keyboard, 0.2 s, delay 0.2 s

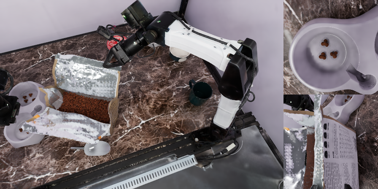R -114 530 376, -80 52 -31, 15 66 74, 31. L -474 655 220, -18 98 1, 1 -1 100, 28. Camera 790, 1 90 44, 100 -1 0

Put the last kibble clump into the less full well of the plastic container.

R> x1 L> d26 r37 w7 i2 e2 l1 x1
